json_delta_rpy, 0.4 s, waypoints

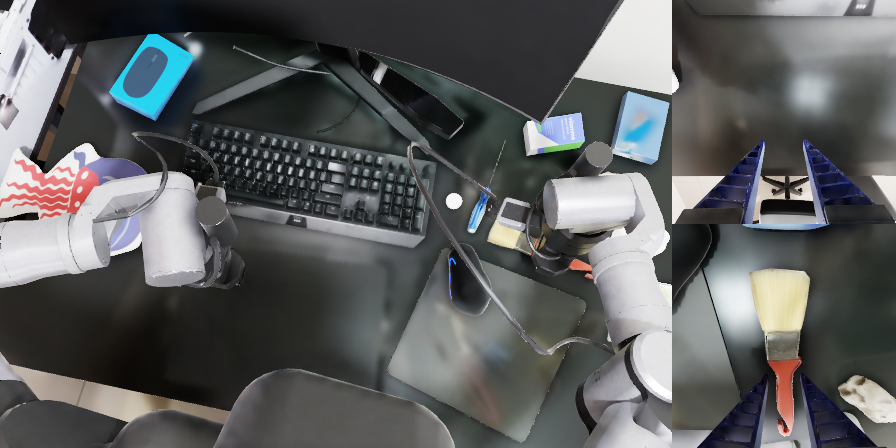R 465 -299 13, 0 0 -100, 98 -18 0, 36. L 261 216 107, 1 -1 -100, 10 -99 1, 45. Camera 142 -13 1121, 24 6 -97, 26 -97 0

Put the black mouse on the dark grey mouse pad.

{"right": {"position": {"x": -1.7, "y": 1.8, "z": 51.6}, "rotation": {"roll": 0.0, "pitch": 0.0, "yaw": -0.2}, "grip": 0.37}, "left": {"position": {"x": 0.0, "y": 0.0, "z": 0.1}}}
